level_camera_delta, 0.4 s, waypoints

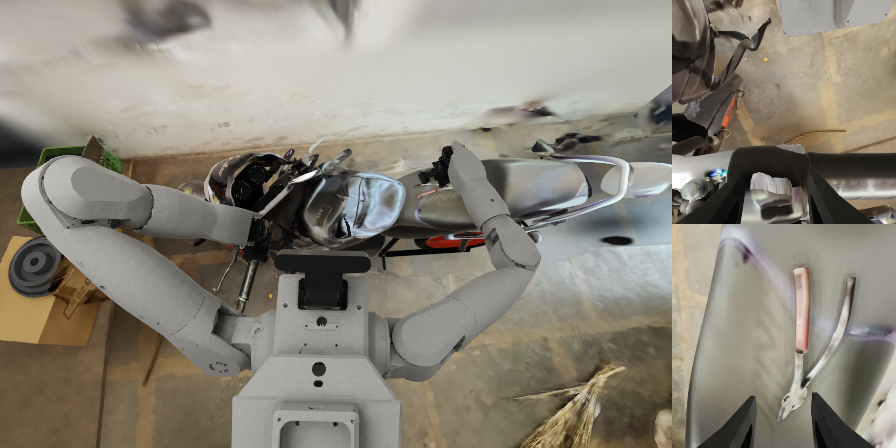R 444 1283 646, 4 100 -5, -31 6 95, 33. L -231 1116 294, -6 99 -8, -18 -9 -98, 37. Camera 2316, 1 94 34, 100 -1 0

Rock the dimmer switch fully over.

R500501500499500499502 L500500501500500500463
